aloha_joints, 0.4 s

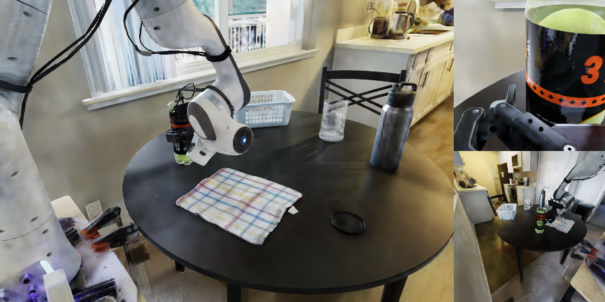R joints -7 29 4 -130 85 104 24, 494 211 116, 7 96 -26, 100 -7 0, 89. Camera 13 -577 505, 59 67 -46, 74 -67 -3
[-0.117, 0.498, 0.062, -2.261, 1.482, 1.821, 0.411, 1.00]

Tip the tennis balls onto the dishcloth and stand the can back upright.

[-0.118, 0.506, 0.060, -2.247, 1.480, 1.818, 0.412, 1.00]
